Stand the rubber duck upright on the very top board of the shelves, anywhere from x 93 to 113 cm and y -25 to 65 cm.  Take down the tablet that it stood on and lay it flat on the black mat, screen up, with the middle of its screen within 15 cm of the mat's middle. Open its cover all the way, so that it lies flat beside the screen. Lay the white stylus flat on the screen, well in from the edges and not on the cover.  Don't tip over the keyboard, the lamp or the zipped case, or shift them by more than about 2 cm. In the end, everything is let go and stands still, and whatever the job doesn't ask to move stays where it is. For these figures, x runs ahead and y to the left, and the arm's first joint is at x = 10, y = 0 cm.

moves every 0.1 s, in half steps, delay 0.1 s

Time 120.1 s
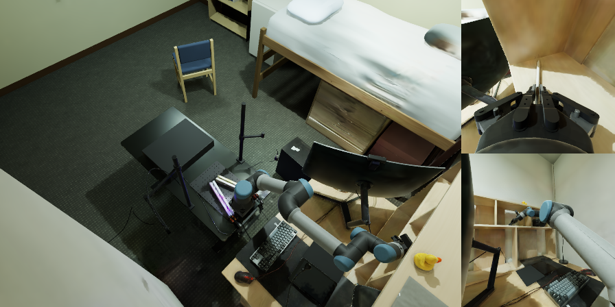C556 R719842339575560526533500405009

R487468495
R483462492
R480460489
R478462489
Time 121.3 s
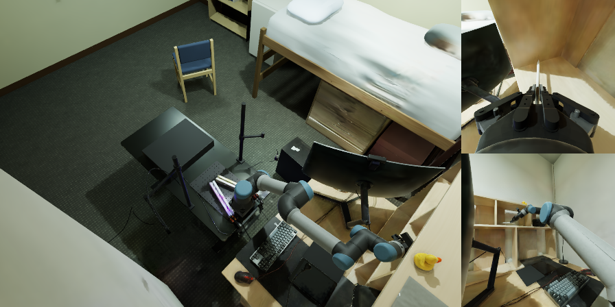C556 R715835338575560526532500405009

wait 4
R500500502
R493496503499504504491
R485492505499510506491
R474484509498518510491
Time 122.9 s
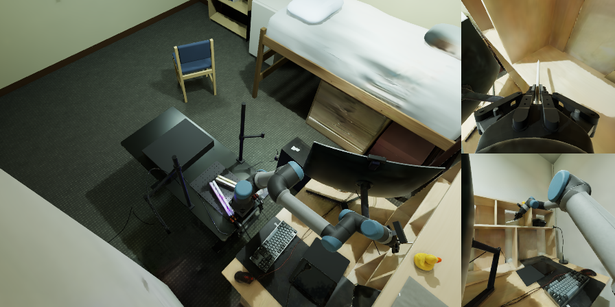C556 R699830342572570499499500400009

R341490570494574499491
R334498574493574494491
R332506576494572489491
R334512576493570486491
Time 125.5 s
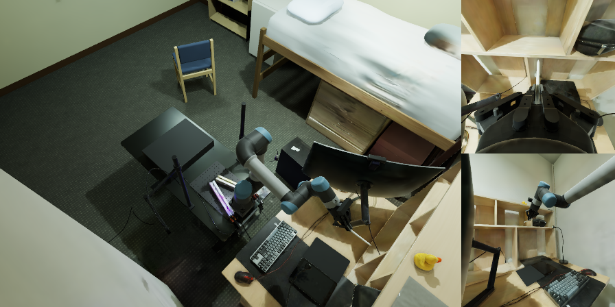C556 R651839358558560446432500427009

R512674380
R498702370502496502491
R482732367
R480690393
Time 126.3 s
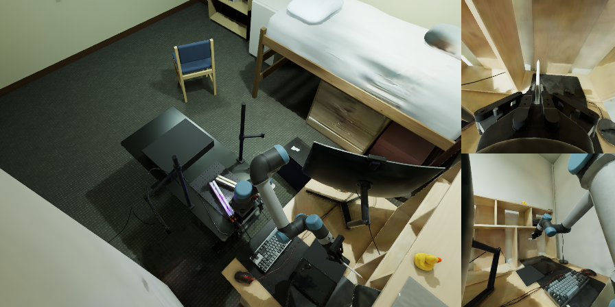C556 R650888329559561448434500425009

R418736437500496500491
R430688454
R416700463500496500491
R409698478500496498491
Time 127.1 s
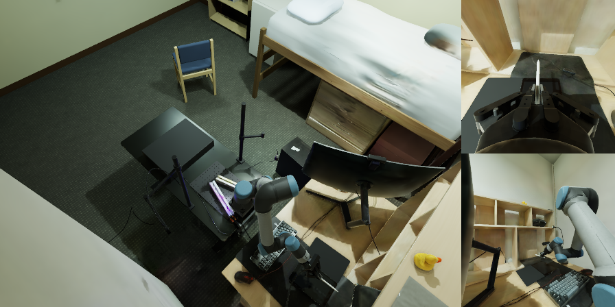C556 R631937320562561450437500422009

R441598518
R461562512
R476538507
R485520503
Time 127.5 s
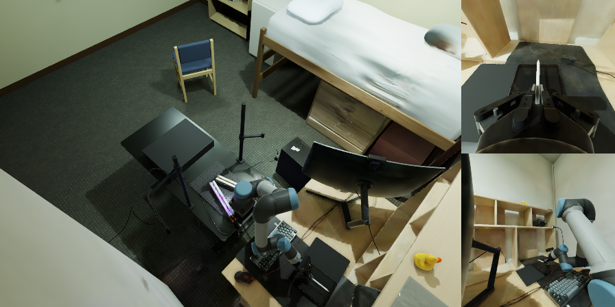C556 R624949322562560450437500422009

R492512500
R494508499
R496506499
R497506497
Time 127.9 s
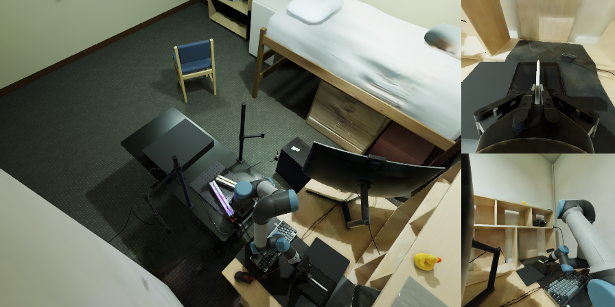C556 R623951322562560450437500422009

R498504498
hold
hold
hold
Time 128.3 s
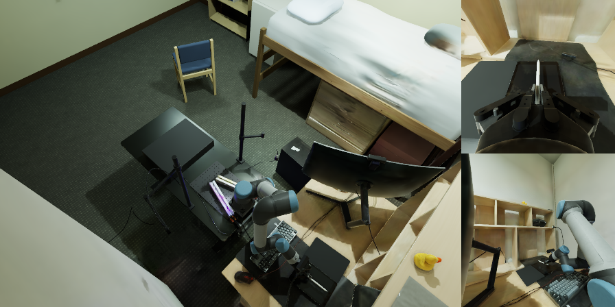C556 R622952322562560450437500422009

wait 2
R500504500
R500510500
R500514500
R500518500
R500518500
R500516500
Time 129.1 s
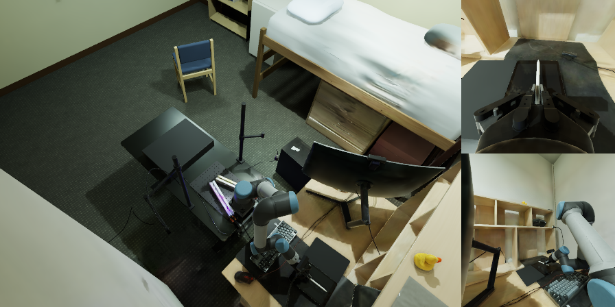C556 R622953322562560450437500422009

R500516500
R500514502
R500512502
R500510502
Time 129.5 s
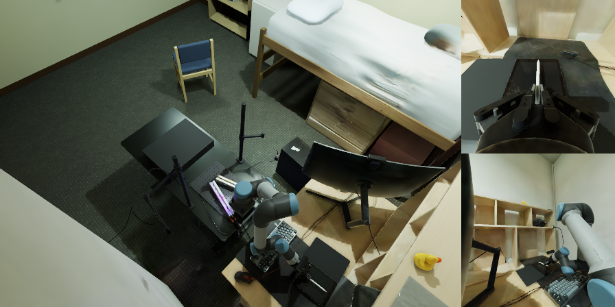C556 R622955322562560450437500422009

R500510500
R500508500
R500508500
R500508500
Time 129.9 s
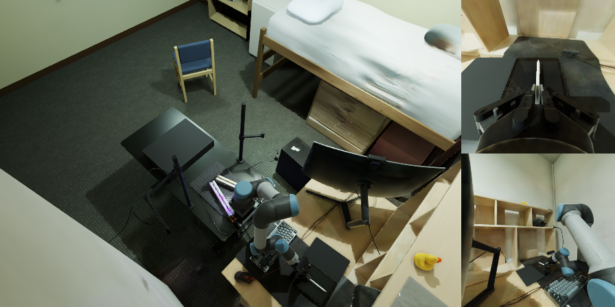C556 R622956322562560450437500422009

R500508500
R500508500
R500508500
R500508500
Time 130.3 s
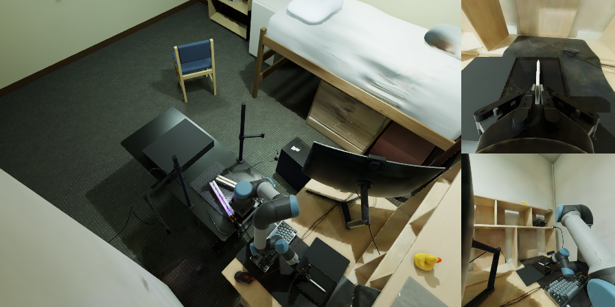C556 R622957322562560450437500422009

R500508500
R500508500
R500508500
R500506500
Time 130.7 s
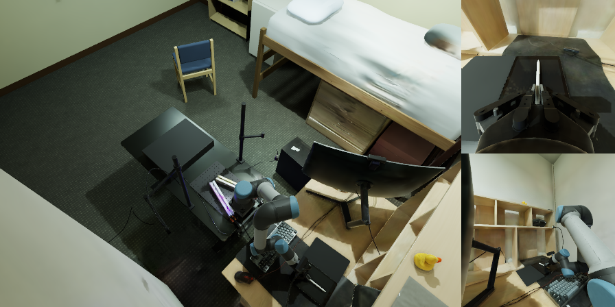C556 R622958322562560450437500422009

R500504500
hold
hold
hold
R500500500498500498519
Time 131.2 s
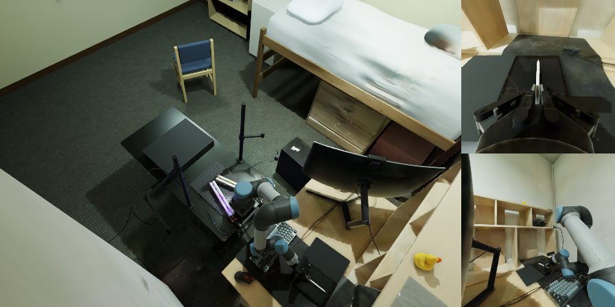C556 R622959322562560450437500422009

R500500500498500498519
R500500500500500498519
R500500500500500500519
R500500500500500500511
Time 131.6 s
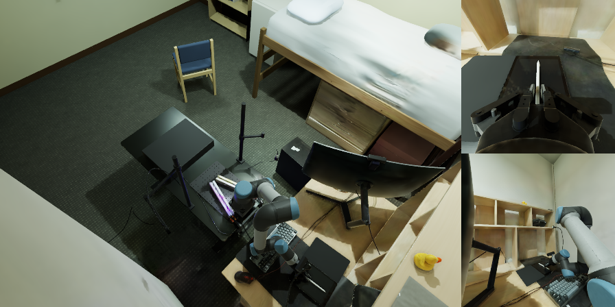C556 R622959322563560450438500422022

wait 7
R497490503
R494478507
R490468510500500500516
R487460512500500500516
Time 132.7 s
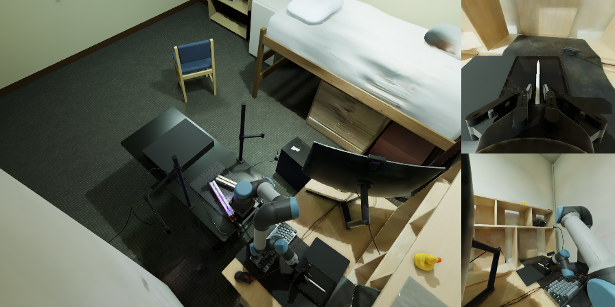C556 R622958322563560450437500422028

R485454513500500500516
R487462512500500500516
R487462513500498500523
R484462515500498500518
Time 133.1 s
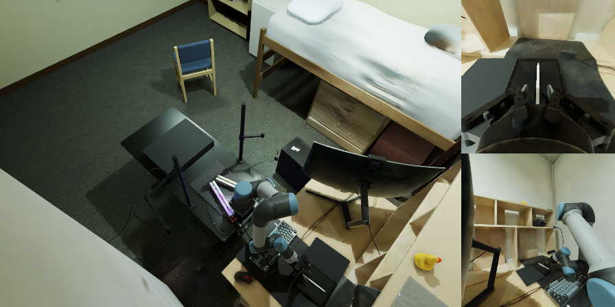C556 R620954323562560450437500422044

R487466513500498500518
R484464515500500500535
R484462517500500500524
R486468515500500500517
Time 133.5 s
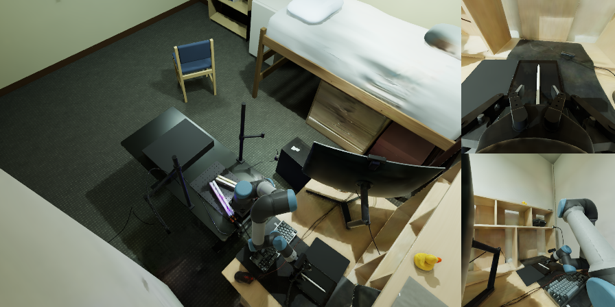C556 R619950325563560450438500422061

R487472513500500500524
R490476510500500498512
R492482507500500498506
R495486505500500498506
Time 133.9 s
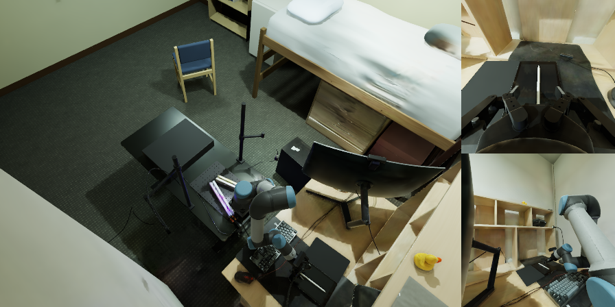C556 R617946327562560450438500422081

R497490503
R500494502
R500496502
R500496502
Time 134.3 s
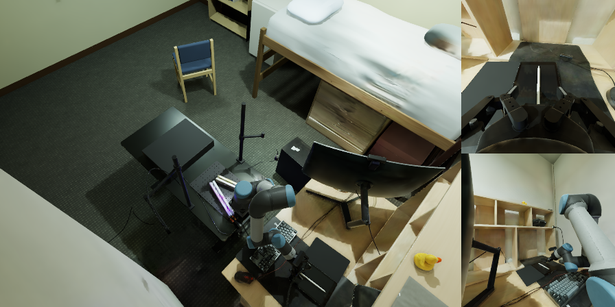C556 R617945327563560450438500422085

hold
hold
hold
hold
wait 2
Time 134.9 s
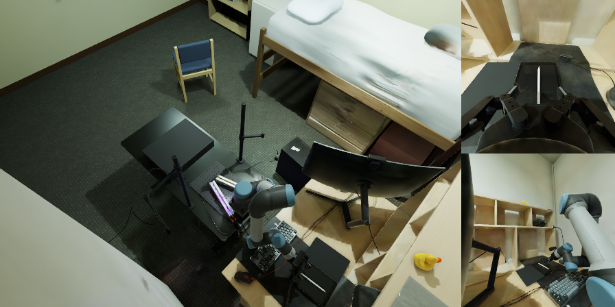C556 R617945327563560450438501422085

hold
hold
hold
hold
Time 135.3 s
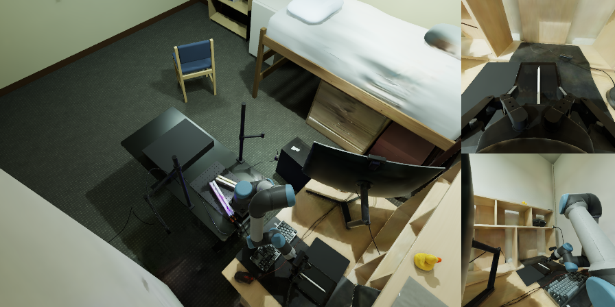C556 R617945327563560450438501422085

hold
hold
hold
hold
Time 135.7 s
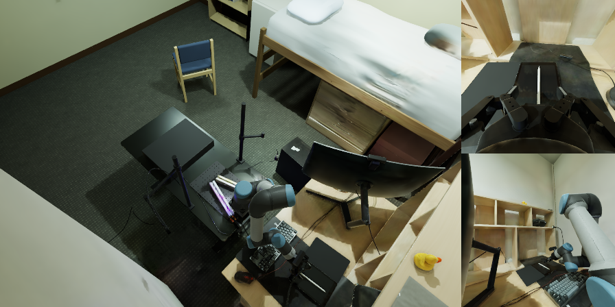C556 R617945327563560450438501422085

hold
hold
hold
hold
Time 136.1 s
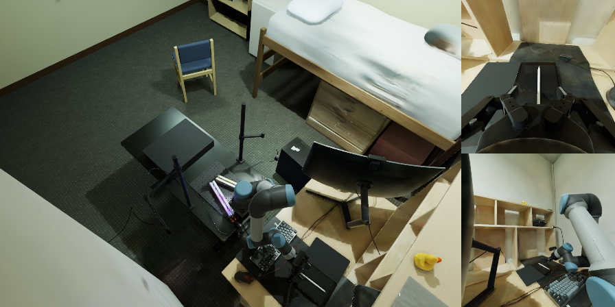C556 R617945327563560450438501422085

done
